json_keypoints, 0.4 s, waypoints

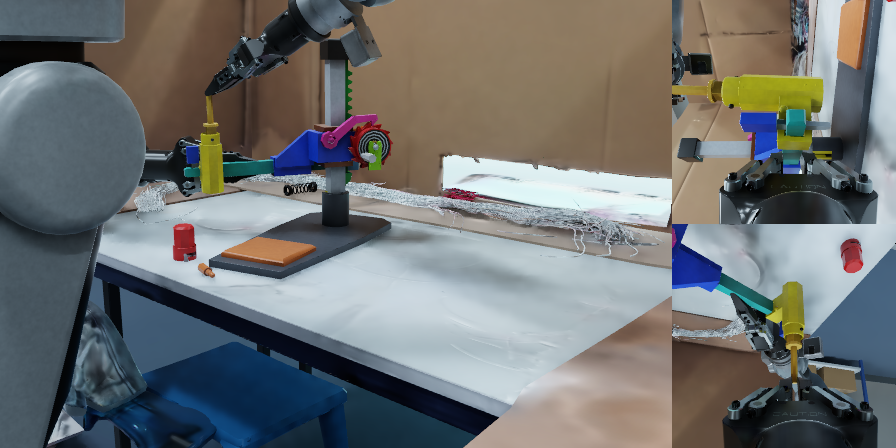R 335 125 220, -25 81 -53, -95 -31 -3, 7. L 416 140 100, 55 -84 1, 2 0 -100, 20. Camera -270 -672 272, 71 66 -24, 68 -73 1
{"right": {"points": [364.0, 27.8, 283.1, 347.5, 129.5, 220.0, 321.5, 121.0, 219.2]}, "left": {"points": [350.4, 240.1, 99.4, 416.5, 139.7, 80.6, 415.7, 139.6, 120.3]}}

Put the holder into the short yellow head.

{"right": {"points": [364.0, 28.4, 278.2, 344.0, 128.9, 215.0, 325.0, 122.7, 214.4]}, "left": {"points": [350.2, 240.2, 99.3, 416.2, 139.8, 90.6, 415.8, 139.8, 110.6]}}
